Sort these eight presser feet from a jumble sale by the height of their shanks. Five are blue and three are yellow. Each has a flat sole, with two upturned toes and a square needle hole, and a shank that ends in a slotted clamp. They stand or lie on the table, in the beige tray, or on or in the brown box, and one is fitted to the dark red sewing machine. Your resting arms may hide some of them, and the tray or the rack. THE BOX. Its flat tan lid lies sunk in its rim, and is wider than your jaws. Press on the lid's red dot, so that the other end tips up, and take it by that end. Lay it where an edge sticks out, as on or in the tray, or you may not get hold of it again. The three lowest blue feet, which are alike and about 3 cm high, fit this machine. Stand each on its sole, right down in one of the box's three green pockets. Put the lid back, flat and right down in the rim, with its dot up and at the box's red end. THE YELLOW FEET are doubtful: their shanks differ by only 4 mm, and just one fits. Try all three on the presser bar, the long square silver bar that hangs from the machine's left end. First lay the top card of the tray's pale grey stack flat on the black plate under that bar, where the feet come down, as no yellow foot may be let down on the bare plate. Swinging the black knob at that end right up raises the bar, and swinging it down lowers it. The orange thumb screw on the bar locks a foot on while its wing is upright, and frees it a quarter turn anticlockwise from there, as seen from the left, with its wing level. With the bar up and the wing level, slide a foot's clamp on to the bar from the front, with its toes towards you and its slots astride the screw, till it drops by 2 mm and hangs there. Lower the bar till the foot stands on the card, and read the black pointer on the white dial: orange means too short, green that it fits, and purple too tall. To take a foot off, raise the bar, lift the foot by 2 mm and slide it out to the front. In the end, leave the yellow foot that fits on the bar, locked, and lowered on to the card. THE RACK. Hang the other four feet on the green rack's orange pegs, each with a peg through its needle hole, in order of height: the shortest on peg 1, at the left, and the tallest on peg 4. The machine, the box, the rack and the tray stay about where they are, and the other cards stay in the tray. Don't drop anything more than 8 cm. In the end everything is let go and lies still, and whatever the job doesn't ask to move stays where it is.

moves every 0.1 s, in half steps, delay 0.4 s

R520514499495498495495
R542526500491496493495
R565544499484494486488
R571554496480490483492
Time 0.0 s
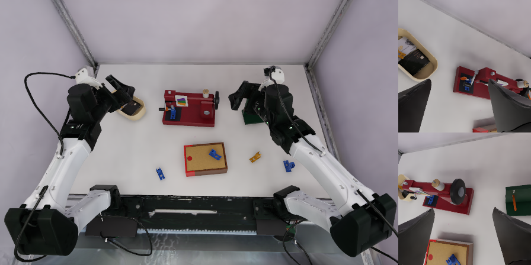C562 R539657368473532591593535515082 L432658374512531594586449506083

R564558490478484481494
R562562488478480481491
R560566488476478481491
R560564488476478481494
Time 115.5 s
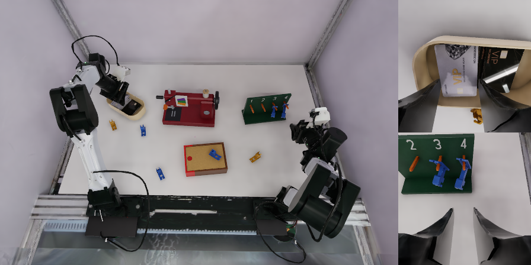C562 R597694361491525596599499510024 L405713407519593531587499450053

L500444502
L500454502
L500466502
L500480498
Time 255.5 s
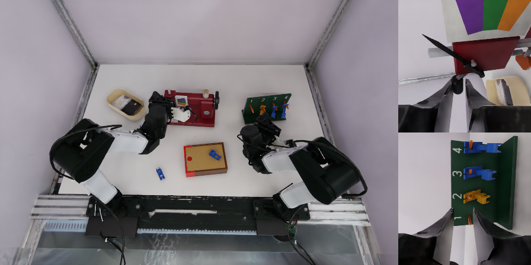C562 R568693367562518576504597474024 L458681389507518598499598482014

L500494502
L500494502
L502496498502500498513
L505498493502502498513
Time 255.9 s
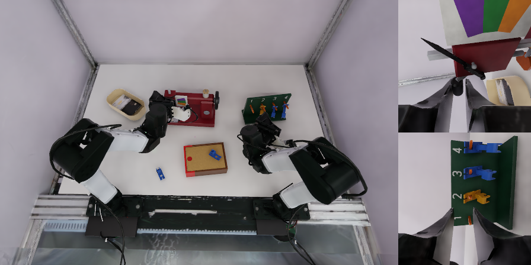C562 R568693367562518576504597474024 L459681390507519598498598481014

L503500492502502498511
L502510488
L502510488
L502510488
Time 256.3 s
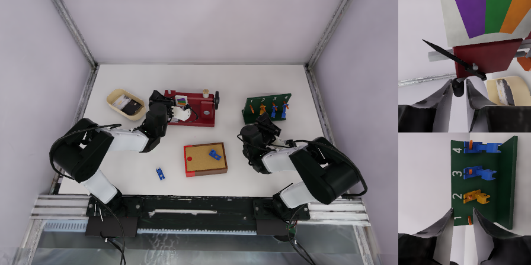C562 R568693367562518576504597474024 L459680391507518598499598482026

L502510488
L502510488
L502510488
L502510488
L499510492
L497510494
L499506496
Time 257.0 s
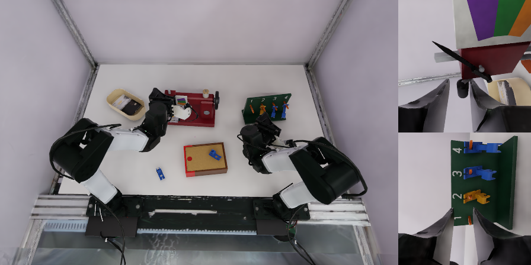C562 R568693367562518576504597474024 L459679390507517598500599483027

L500504498
hold
L500506498
L500506498
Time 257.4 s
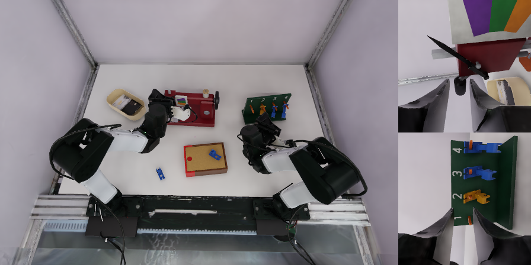C562 R568693367562518576504597474024 L458680390507517598499598483027

L498506500
L498506500
L498506500
L498504500
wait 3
